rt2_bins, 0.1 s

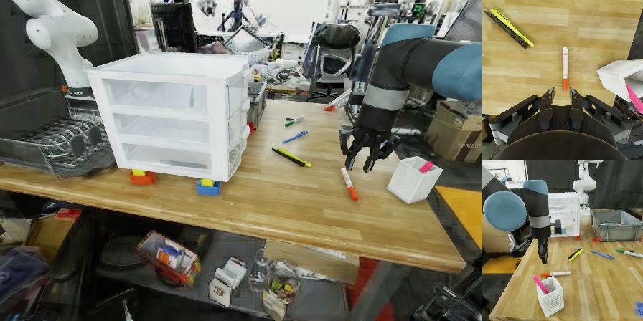R 446 66 99, 0 3 -100, -53 -85 -2, 34. Camera 126 536 423, 76 -35 -55, -41 -91 1

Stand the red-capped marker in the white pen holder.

0 128 128 128 128 129 128 153
